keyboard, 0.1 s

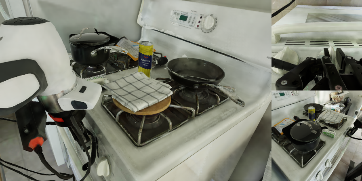R -130 403 344, 14 98 10, -57 0 82, 20. Camera 351, 2 53 85, 100 -4 0

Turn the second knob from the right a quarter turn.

> d2 f1 w3 k1 q1 l1 x20
